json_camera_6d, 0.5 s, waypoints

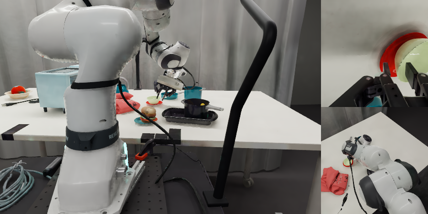R -1 -56 1253, -34 73 60, -93 -36 -10, 30. Camera 338, 0 -96 -28
{"arm": {"position": [-0.001, -0.056, 1.253], "rotation": [-0.141, 0.588, -0.796, -0.930, -0.355, -0.098], "gripper": 0.030}}

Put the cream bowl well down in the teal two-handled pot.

{"arm": {"position": [-0.001, -0.055, 1.253], "rotation": [-0.141, 0.587, -0.797, -0.930, -0.356, -0.097], "gripper": 0.000}}
